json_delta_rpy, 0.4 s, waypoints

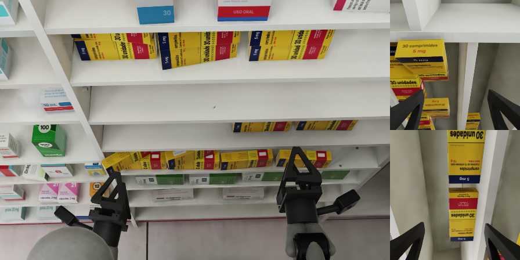R 337 -136 -94, 99 -1 -11, -11 0 -99, 67. L 327 221 -170, 98 -20 0, 0 0 100, 70. Camera 16 70 810, 40 -1 -92, -3 -100 0

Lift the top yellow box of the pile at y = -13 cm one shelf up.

{"right": {"position": {"x": -0.1, "y": 0.4, "z": -0.9}, "rotation": {"roll": -0.1, "pitch": -0.3, "yaw": -0.1}, "grip": 0.75}, "left": {"position": {"x": 4.7, "y": -79.7, "z": -38.8}, "rotation": {"roll": 0.1, "pitch": -0.4, "yaw": -3.0}}}
